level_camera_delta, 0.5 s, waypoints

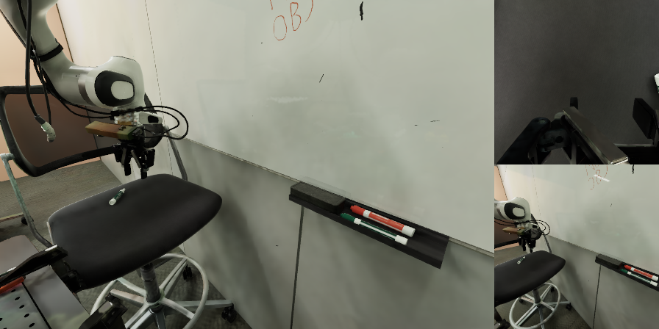R -371 297 653, -10 99 -4, -96 -8 26, 59. Camera 306, 0 38 93, 100 1 0

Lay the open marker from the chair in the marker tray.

R377591551506457489499
